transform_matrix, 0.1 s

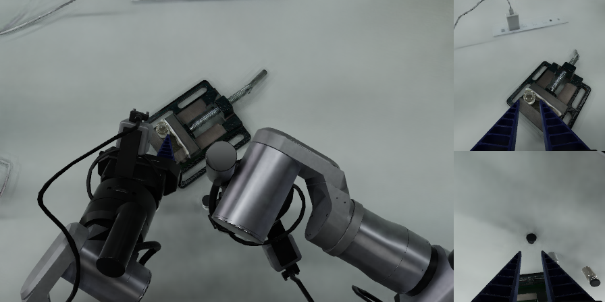R 350 -16 56, 0 -1 -100, -44 90 -1, 32. L 472 118 81, 80 -23 -56, -28 -96 0, 32. Camera 189 20 1012, 26 -1 -96, -5 -100 0
right matrix: -0.896 -0.444 0.001 0.350 -0.444 0.896 -0.006 -0.016 0.002 -0.005 -1.000 0.056; gripper: 0.032
left matrix: 0.538 -0.276 0.796 0.472 -0.156 -0.961 -0.228 0.118 0.828 -0.002 -0.561 0.081; gripper: 0.032

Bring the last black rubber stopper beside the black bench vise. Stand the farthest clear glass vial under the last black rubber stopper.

right matrix: -0.914 -0.405 -0.001 0.349 -0.405 0.914 -0.005 -0.015 0.002 -0.004 -1.000 0.055
left matrix: 0.537 -0.277 0.797 0.472 -0.156 -0.961 -0.229 0.118 0.829 -0.001 -0.559 0.081
